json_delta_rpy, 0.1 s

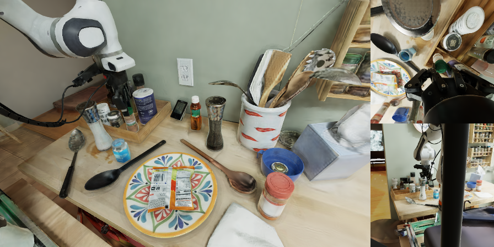R 478 -2 121, 0 0 -100, 83 56 0, 42. Camera 108 -494 449, 68 43 -59, 48 -87 -8

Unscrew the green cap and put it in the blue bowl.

{"arm": {"grip": 0.02}}
